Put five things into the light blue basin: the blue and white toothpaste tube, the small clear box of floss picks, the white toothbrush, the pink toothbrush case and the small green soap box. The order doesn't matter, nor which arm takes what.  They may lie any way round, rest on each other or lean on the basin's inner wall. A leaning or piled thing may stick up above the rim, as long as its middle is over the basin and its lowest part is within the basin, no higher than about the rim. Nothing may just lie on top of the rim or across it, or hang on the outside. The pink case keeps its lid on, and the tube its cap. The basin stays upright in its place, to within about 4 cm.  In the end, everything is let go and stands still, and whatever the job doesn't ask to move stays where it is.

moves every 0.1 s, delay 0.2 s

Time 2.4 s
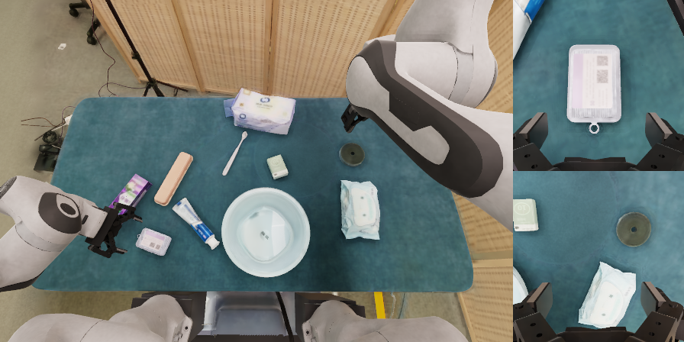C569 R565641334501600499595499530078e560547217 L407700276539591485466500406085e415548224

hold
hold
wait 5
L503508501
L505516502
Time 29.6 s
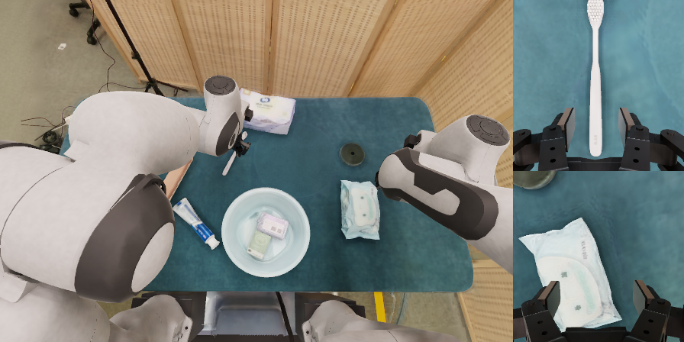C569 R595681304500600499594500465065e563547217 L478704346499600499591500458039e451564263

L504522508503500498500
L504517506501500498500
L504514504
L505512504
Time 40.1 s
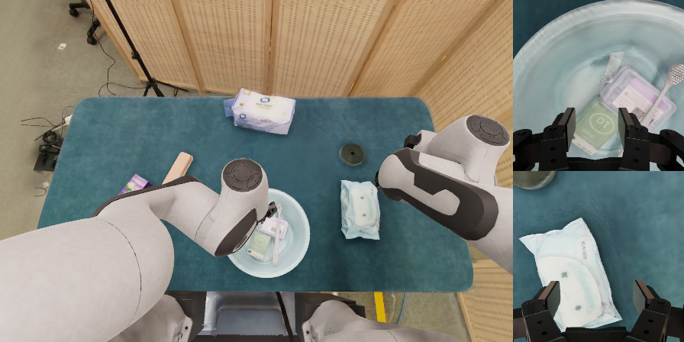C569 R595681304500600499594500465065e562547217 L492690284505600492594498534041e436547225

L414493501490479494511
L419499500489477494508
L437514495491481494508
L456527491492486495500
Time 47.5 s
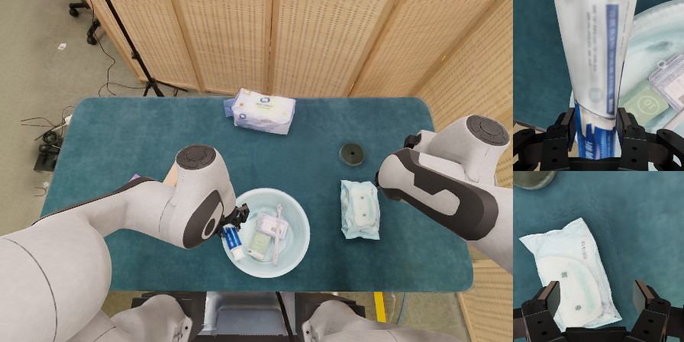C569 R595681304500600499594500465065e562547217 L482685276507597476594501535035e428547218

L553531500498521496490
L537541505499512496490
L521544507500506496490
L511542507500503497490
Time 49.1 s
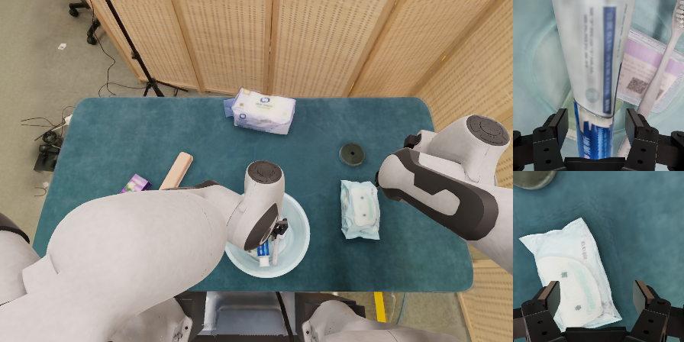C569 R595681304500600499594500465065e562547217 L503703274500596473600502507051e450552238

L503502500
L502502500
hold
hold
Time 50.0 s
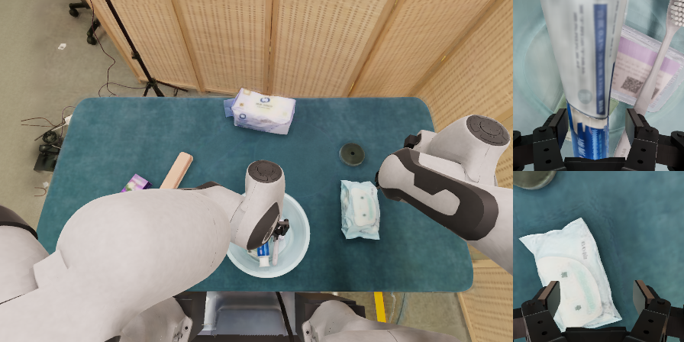C569 R595681304500600499594500465065e562547217 L504704273501596472600500506051e451552238

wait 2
L500487500
L500475500
L491454505501501500500
L481436510
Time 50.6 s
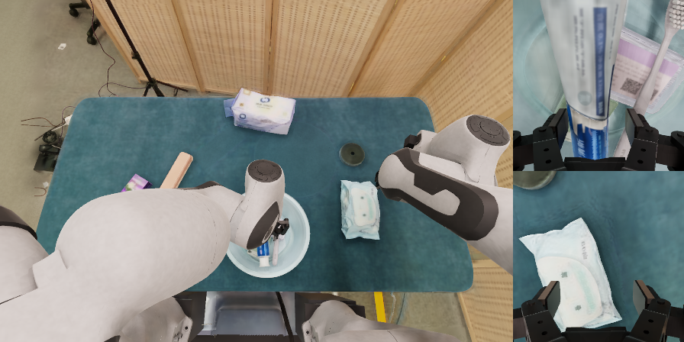C569 R595681304500600499594500465065e562547217 L504703274502596472600500506051e450552238

L459441523504505501500
L439453534506508501500
L424475540507511501507
L416494541507512501507
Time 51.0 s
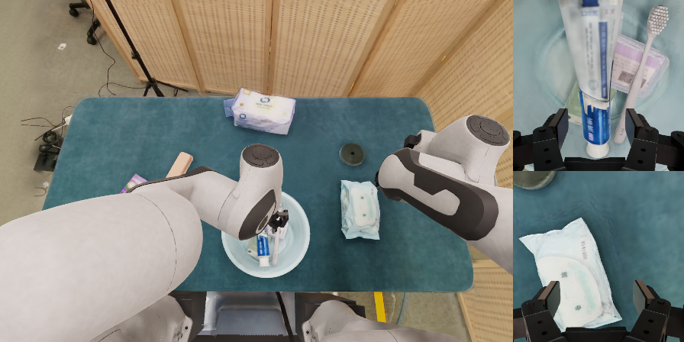C569 R595681304500600499594500465065e562547217 L501690280502597475600498502051e442549231

L415505540506513501509
L419509541507513501500
L422510543508513500506
L424510544508513500500
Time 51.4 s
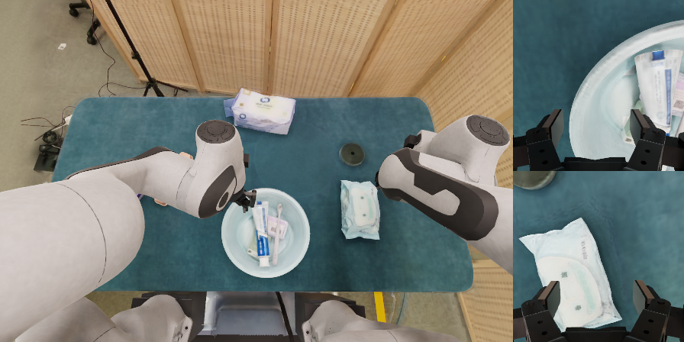C569 R595681304500600499594500465065e562547217 L479686295501598481600497491060e434547228

L425511545508513501505
L425512545507513501500
L426514546506512501505
L428516548505511502500
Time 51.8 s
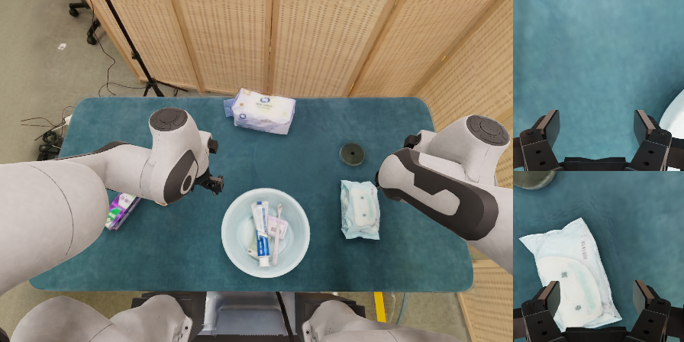C569 R595681304500600499594500465065e562547217 L456688309501599490598497478066e431548231

L437519544505511502500
L446522539505511502500
L464524527504509501500
L478524518502507501500
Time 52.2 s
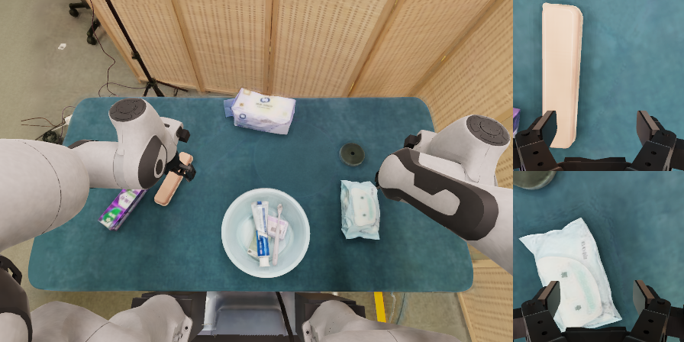C569 R595681304500600499594500465065e562547217 L436691322501600497594498467070e430549239

L489518509501504501500
L495512505
L498506503
L499502503
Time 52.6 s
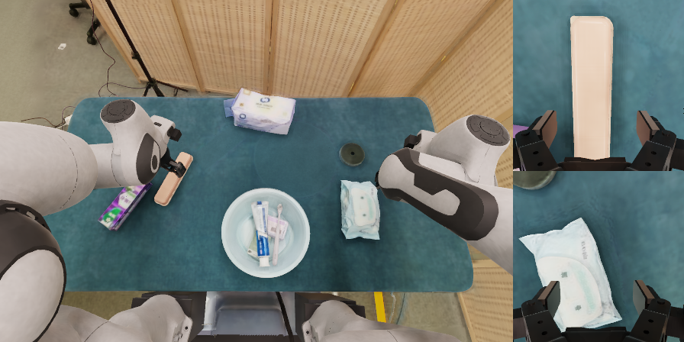C569 R595681304500600499594500465065e562547217 L429697327500600500592500461070e432552246

L499501502
L500501502
L499502501
L499502500
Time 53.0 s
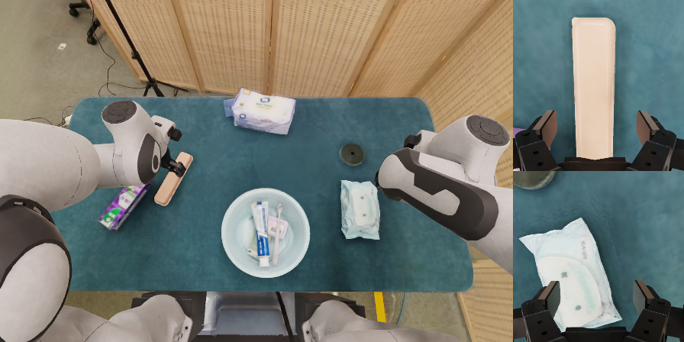C569 R595681304500600499594500465065e562547217 L428698328500600501592500460070e432552247

L499502500
hold
hold
hold
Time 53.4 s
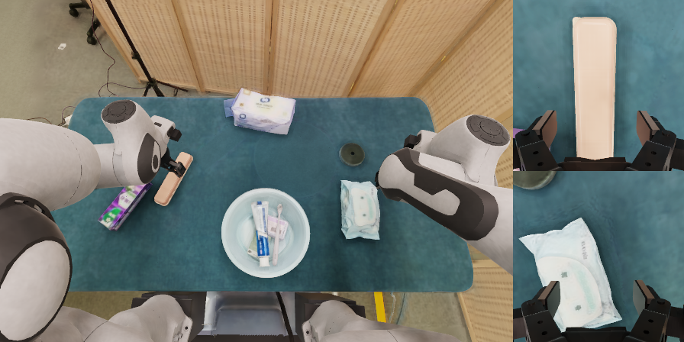C569 R595681304500600499594500465065e562547217 L428698328500600500592500461070e432552248

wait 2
L499510500
L497520500
L496530499
L495536499500500501500
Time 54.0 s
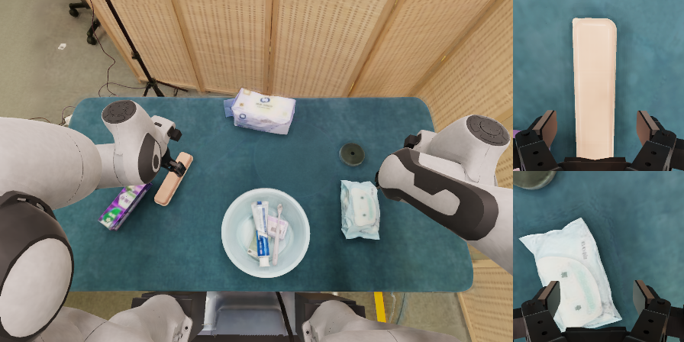C569 R595681304500600499594500465065e562547217 L428699328500600501592500461070e433553249

L496534500
L498530502501500501500
L499521503
L500515503
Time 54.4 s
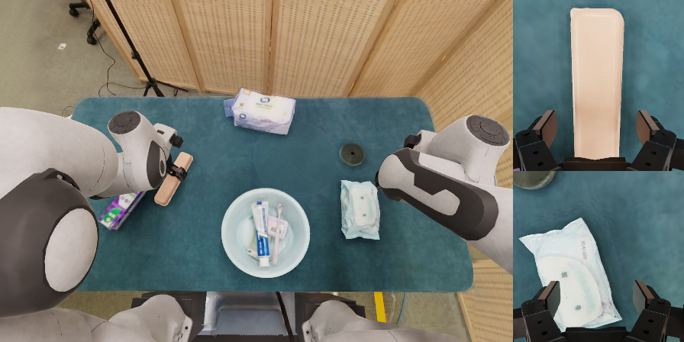C569 R595681304500600499594500465065e562547217 L427708327500600501592500461070e434556256

L500508501499501500500
L500503498
hold
hold
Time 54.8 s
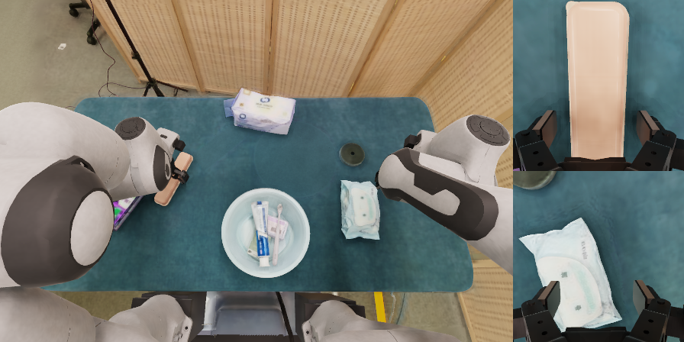C569 R595681304500600499594500465065e562547217 L427713327500600501592501461070e435559261

hold
hold
L501499498499500499460
L501499498499500499460
L501499499499500499460
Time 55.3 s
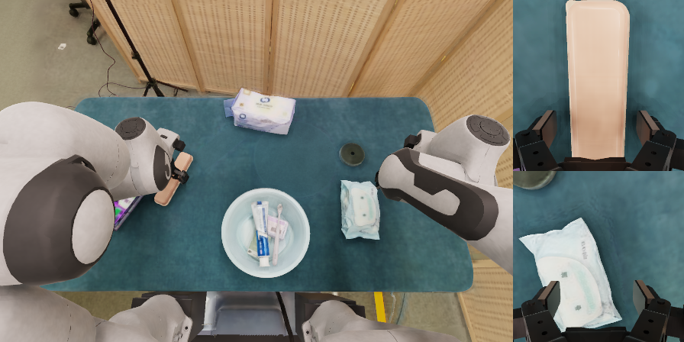C569 R595681304500600499594500465065e562547217 L427713327499600501592501460069e435559261

L501499499499500500460
L501499499499500500460
L501499499499500500460
L501492499499500500460
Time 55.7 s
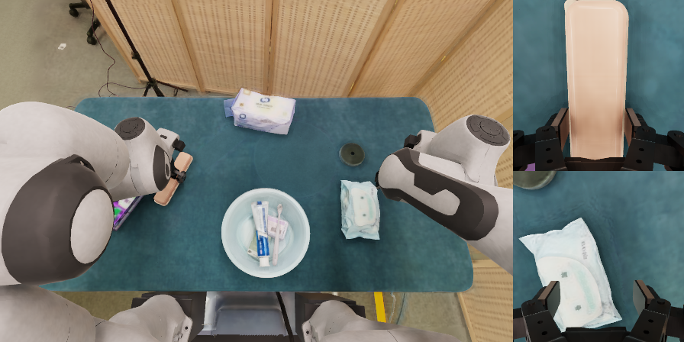C569 R595681304500600499594500465065e562547217 L427713327500600501592501460047e435559261

L501485499499500500460
L503471497
L505458496
L514451491
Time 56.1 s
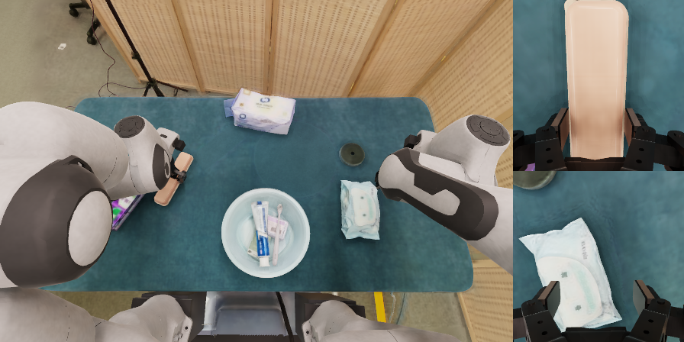C569 R595681304500600499594500465065e562547217 L427712327501600499592499460047e435558260

L523448484
L525458480
L523468478
L514481482
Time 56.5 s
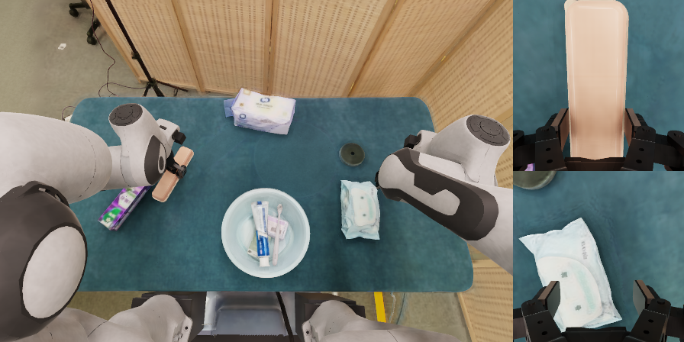C569 R595681304500600499594500465065e562547217 L431701327500600499591499459047e433554250

L505490487
L500496492
L498498494
L498498496
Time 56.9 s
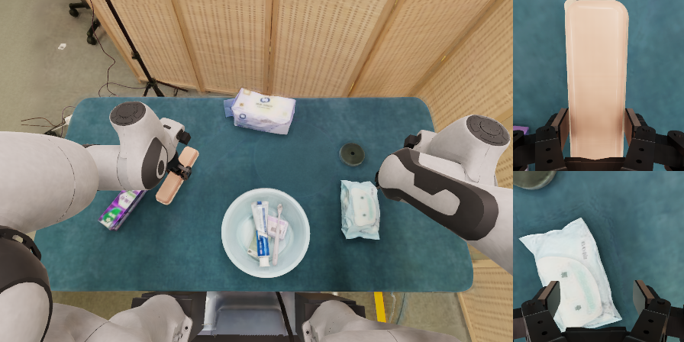C569 R595681304500600499594500465065e562547217 L436694323501600499591499459047e431550242

L499498496
L500498497
L501498498
L501498499
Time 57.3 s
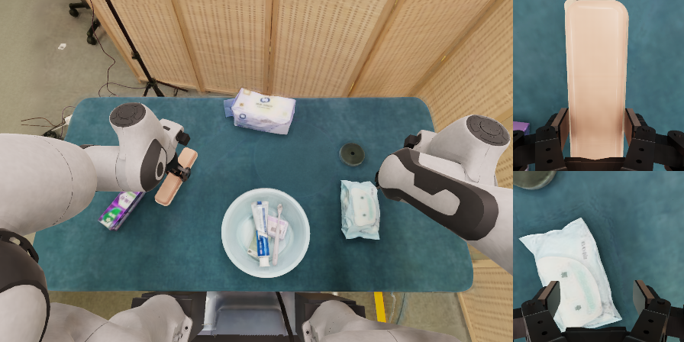C569 R595681304500600499594500465065e562547217 L435695322500600499591500460047e431550241

hold
hold
hold
L499501502
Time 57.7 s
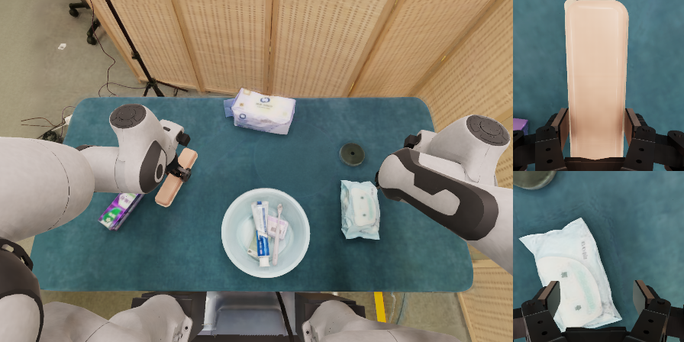C569 R595681304500600499594500465065e562547217 L436694321500600499592500460047e431550240

L500501502
L500501502
L500501502
L500502501
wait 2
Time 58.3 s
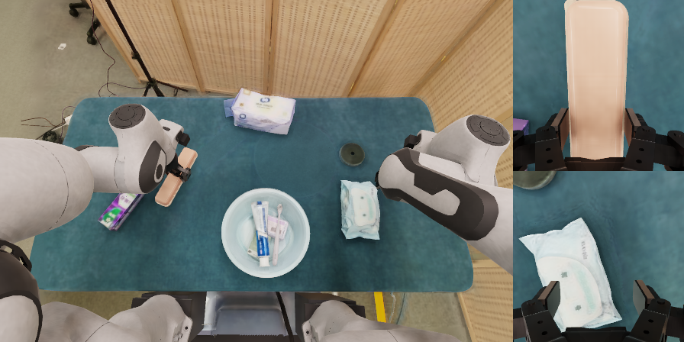C569 R595681304500600499594500465065e562547217 L436694322500600500592500460047e431550240

hold
L509495498500502500490
L518489496501504501490
L537478483499508502490
L553467470496511502490
L566464457494513503490
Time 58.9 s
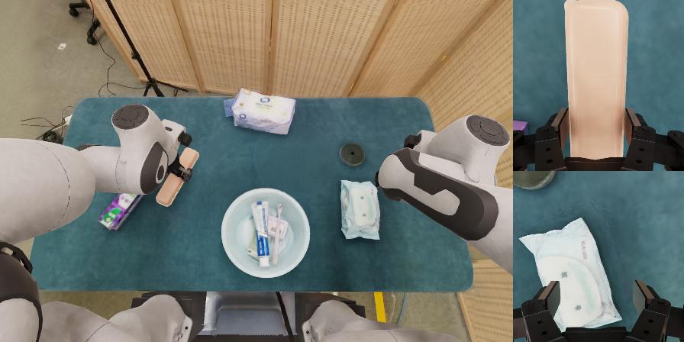C569 R595681304500600499594500465065e562547217 L438693322499600501591501458047e431549238

L571464450493515503490
L572474448494515504490
L571483447494515504490
L570491448494514505490
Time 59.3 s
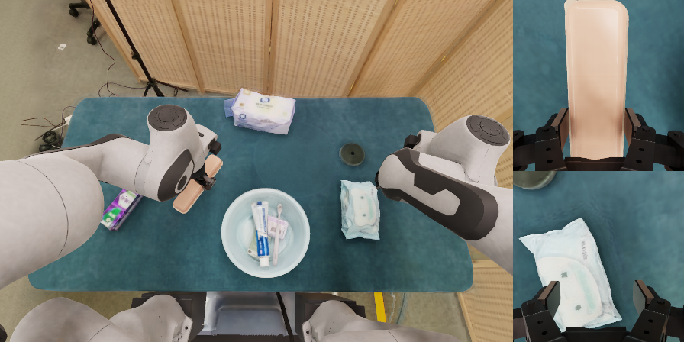C569 R595681304500600499594500465065e562547217 L458685311496600496583502445047e431547230

L570496450493514505490
L570498452493513504490
L571498455493512504490
L568502461493511504490
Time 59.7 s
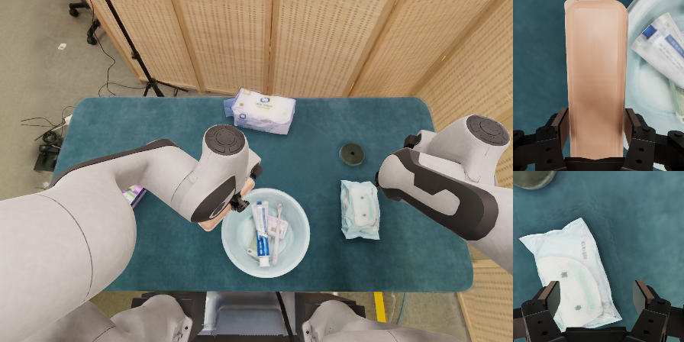C569 R595681304500600499594500465065e562547217 L480683296490599494573503431047e433547225

L565506466492511504490
L551519477493508503490
L538531486494505502490
L523537494495502501490
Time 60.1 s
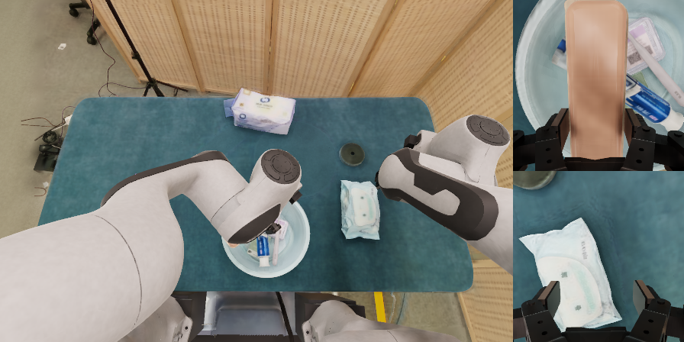C569 R595681304500600499594500465065e562547217 L499684283487599493562503422047e439548226

L514538499496500500490
L509531501497499500490
L507522502
L506512502
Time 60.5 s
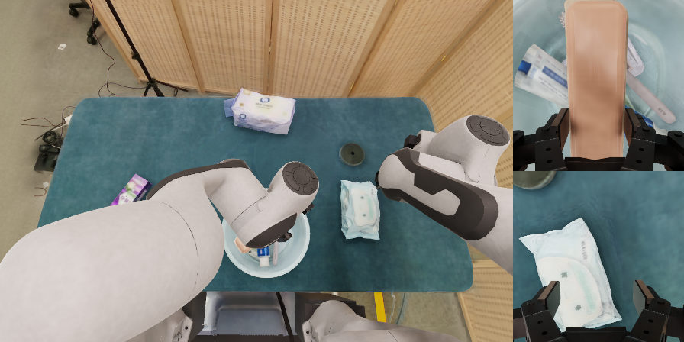C569 R595681304500600499594500465065e562547217 L505693280485598491559501419047e447550233

L504505502498499501490
L502501501498499501517
L501500500498499502517
L501500500498499502517
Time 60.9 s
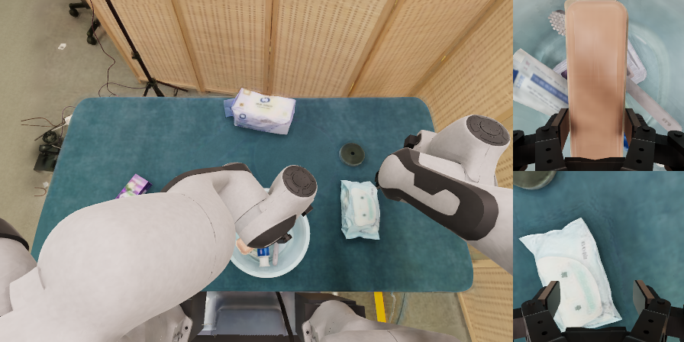C569 R595681304500600499594500465065e562547217 L506698280485598489559500419047e450552236

L501500500498499502512
hold
hold
hold
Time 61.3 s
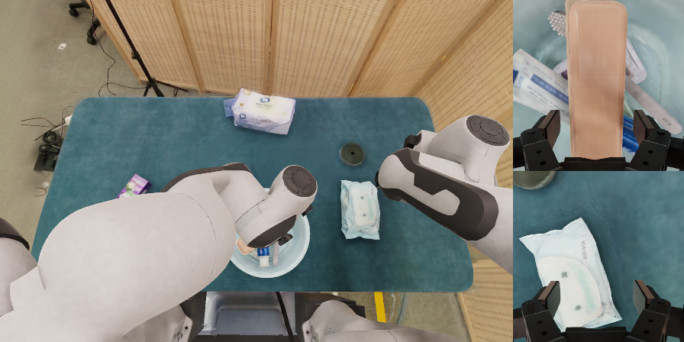C569 R595681304500600499594500465065e562547217 L506698280485598489559500419064e450552236

hold
hold
hold
hold
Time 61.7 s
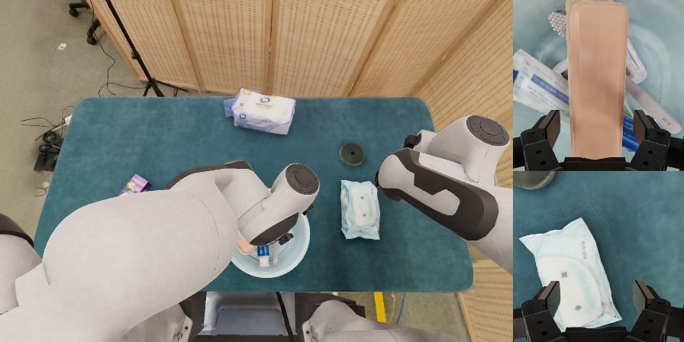C569 R595681304500600499594500465065e562547217 L506698280483598488560500420064e451552237

hold
hold
hold
L500488499
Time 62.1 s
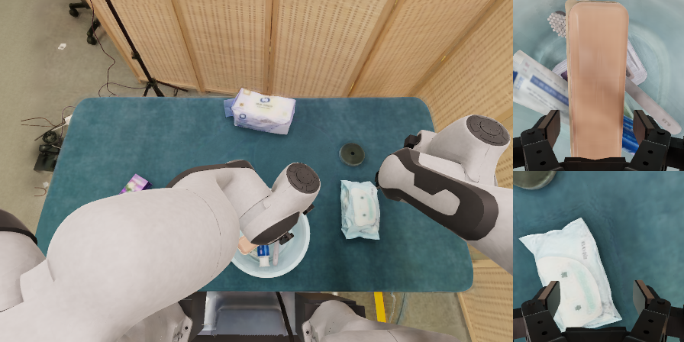C569 R595681304500600499594500465065e562547217 L506698280483598488560500420064e451552237

L500476499
L500454498504500495500
L500435498507500490500
L498428495509500487500
L492429492510501486500
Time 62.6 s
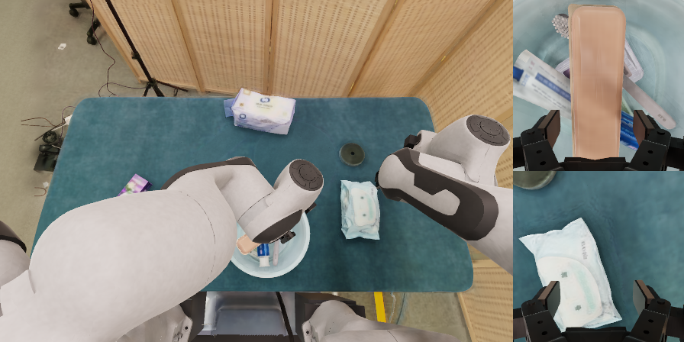C569 R595681304500600499594500465065e562547217 L507693281484598488560500420064e448551234

L488444489509502488500
L487459488507502490500
L488477489504502493500
L491490490501503496500
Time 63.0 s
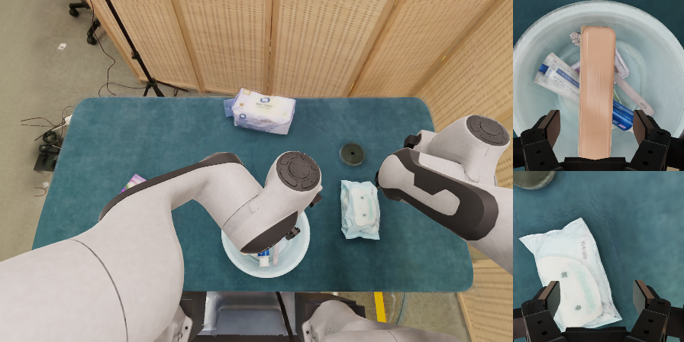C569 R595681304500600499594500465065e562547217 L509673281495600498562501421064e435547220

L493497492500503497500
L496500494499503498500
L497501495499503498500
L497500495500503498500
